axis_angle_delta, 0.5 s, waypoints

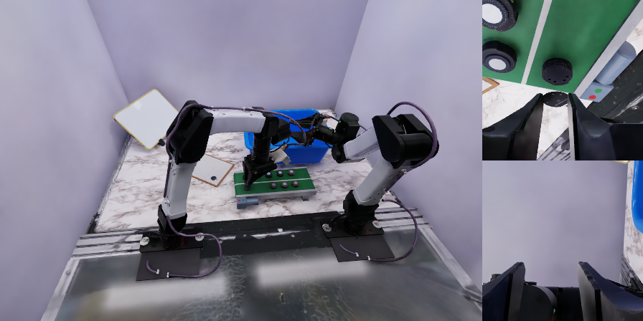R 301 -138 221, 57 82 7, -2 9 -100, 46. L 170 32 94, -1 2 -100, -93 -36 0, 22. Camera -386 112 710, 73 -6 -68, -8 -100 0

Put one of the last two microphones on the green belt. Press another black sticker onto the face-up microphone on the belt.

right position: 0.0 0.0 0.0; rotation: -0.63 0.61 0.48 0.4; gripper: 4.6
left position: 0.1 -0.3 -0.7; rotation: 0.45 -0.89 -0.09 0.4; gripper: 1.3
